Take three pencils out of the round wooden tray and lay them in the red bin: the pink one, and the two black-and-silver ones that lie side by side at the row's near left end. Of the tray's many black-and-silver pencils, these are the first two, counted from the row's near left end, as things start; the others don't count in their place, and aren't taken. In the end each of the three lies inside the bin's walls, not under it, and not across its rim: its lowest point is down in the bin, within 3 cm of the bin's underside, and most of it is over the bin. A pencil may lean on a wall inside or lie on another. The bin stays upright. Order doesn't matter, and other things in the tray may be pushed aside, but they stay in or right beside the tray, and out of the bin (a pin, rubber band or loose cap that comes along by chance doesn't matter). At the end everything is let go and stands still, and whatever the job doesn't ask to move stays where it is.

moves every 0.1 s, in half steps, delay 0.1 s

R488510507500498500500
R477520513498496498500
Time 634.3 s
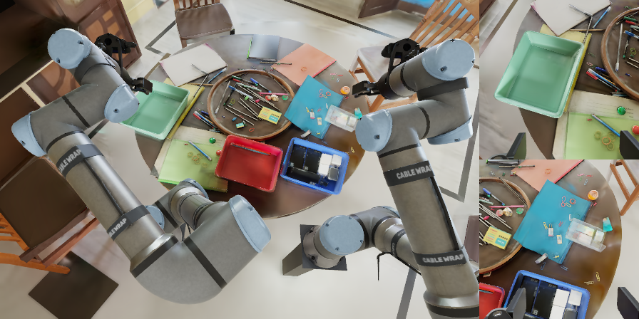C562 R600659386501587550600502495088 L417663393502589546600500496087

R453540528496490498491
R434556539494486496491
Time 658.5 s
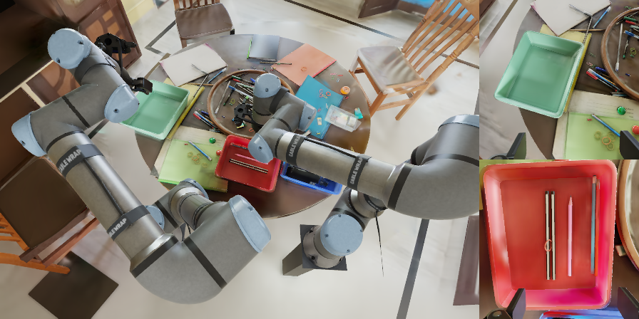C562 R520723382500600500528500596088 L417663393502589546600500496087

hold
hold
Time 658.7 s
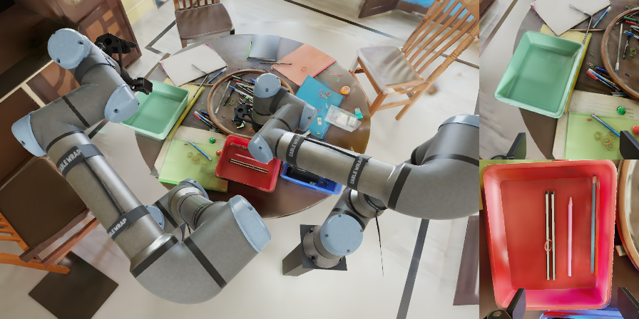C562 R520723382500600500528500596088 L417663393502589546600500496087

hold
hold
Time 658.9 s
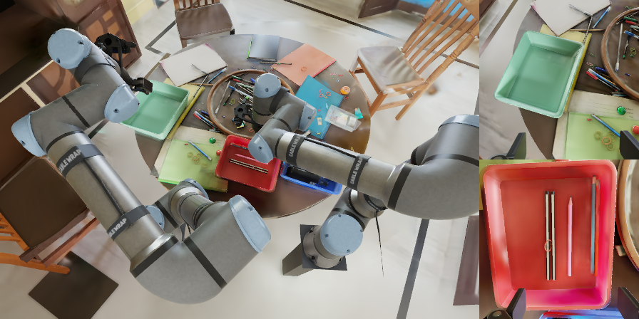C562 R520723382500600500528500596088 L417663393502589546600500496087

hold
hold
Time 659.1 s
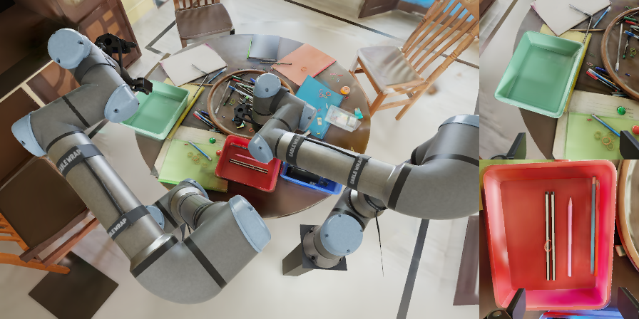C562 R519723382500600500528500596088 L417663393502589546600500496087

hold
hold
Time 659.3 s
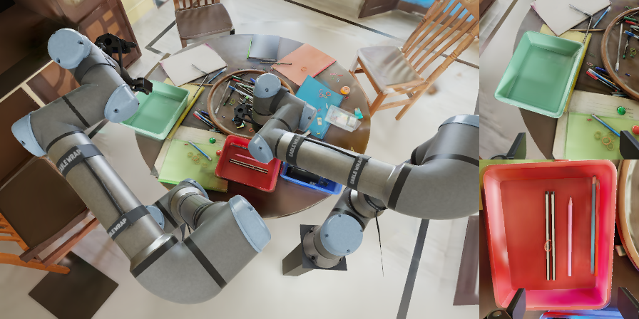C562 R520723382500600500528500596088 L417663393502589546600500496087

done
